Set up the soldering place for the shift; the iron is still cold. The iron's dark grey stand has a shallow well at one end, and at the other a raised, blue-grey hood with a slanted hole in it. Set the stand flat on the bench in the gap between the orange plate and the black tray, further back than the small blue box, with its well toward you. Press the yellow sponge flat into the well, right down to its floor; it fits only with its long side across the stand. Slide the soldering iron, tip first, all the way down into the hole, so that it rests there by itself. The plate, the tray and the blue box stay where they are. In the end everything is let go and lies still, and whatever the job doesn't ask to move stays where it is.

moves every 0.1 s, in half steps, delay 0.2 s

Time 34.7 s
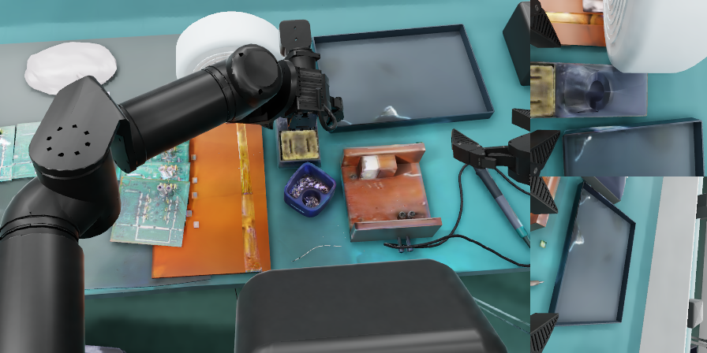C564 R588696373472558576594500535108e593688251 L514714384498596527600500505094e448634313

L502478496
L500490500
hold
hold
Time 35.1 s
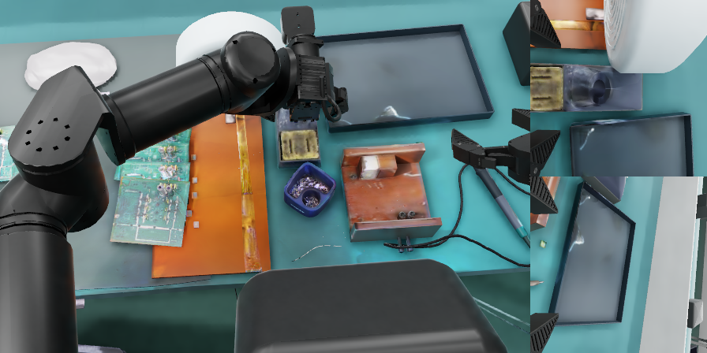C564 R588696373472558576594500535108e593688251 L515709383499596528600500505094e446632313

L500496498
L500496498
hold
hold
hold
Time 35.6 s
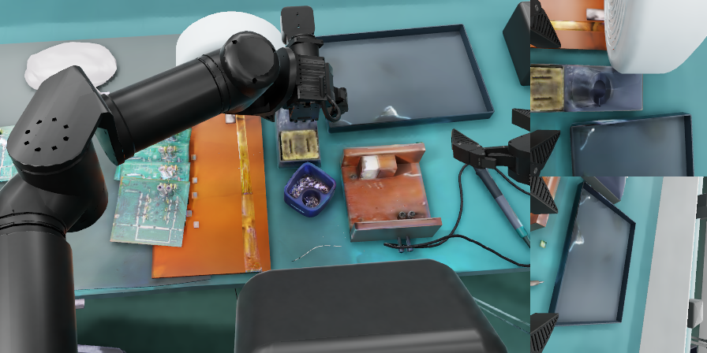C564 R588696373472558576594500535108e593688251 L515709383499596528600500505094e445632313

hold
L498500496e496502500
L489504485496504496500e474510495
L477508469495508489500e447522487
L460508458493512485500e420532476
L449500445496514483500e405536464
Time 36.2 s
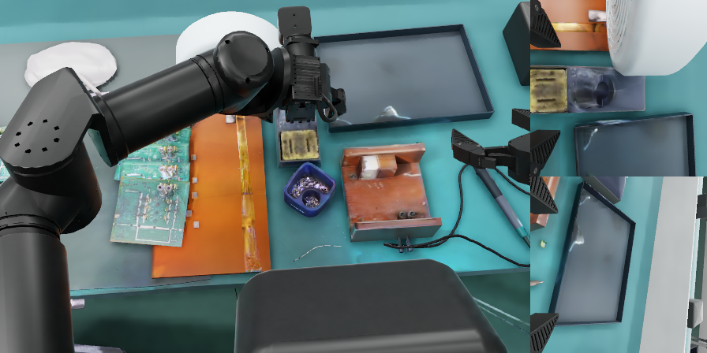C564 R588696373472558576594500535108e593688251 L512708381503596526600497503094e439634311

L436488441500514484500e391536449
L422480436505516486500e386534434
L408472434511516491500e386526420
L399466429513516495500e389516408
